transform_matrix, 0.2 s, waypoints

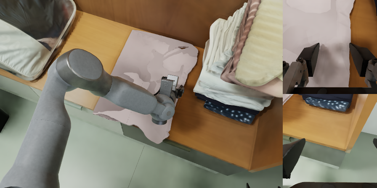R 307 -336 195, 80 20 -56, 27 -96 3, 98. L 645 44 38, 75 -7 -66, 7 -98 18, 49. Camera 117 15 989, 40 16 -90, 37 -93 0
right matrix: 0.537 0.267 0.800 0.307 0.177 -0.963 0.203 -0.336 0.825 0.032 -0.564 0.195; gripper: 0.098
left matrix: 0.659 0.066 0.749 0.645 0.175 -0.982 -0.068 0.044 0.731 0.176 -0.659 0.038; gripper: 0.049

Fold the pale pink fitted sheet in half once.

left matrix: 0.657 0.069 0.751 0.603 0.172 -0.983 -0.061 0.089 0.734 0.169 -0.657 0.144; gripper: 0.050
